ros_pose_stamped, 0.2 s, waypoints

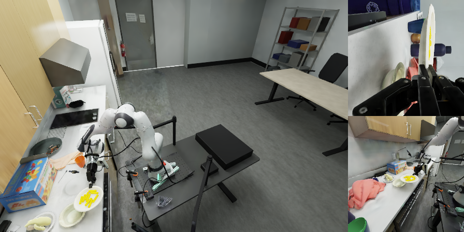R 483 7 303, 24 95 -20, 12 18 98, 6. Camera 318 881 1377, -40 -71 -58, -87 49 0
pose: {position: {x: 0.4828, y: 0.0074, z: 0.3033}, orientation: {x: 0.125, y: 0.765, z: 0.629, w: 0.055}}
gripper: {position: 0.0055}

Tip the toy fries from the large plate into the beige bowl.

pose: {position: {x: 0.4911, y: 0.0177, z: 0.3002}, orientation: {x: 0.107, y: 0.764, z: 0.636, w: 0.034}}
gripper: {position: 0.0003}
